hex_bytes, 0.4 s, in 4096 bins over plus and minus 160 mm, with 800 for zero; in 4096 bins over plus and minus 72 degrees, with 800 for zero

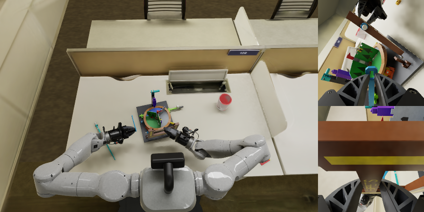R 47 1114 448, -87 -9 48, -6 100 8, 24. L -144 1140 461, 86 30 40, -3 83 -55, 17. Camera 1272, 1 87 48, 100 -1 0

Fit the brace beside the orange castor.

7FD7EF80E8047FE7FCFFF99183D88C8B784B74FFFF
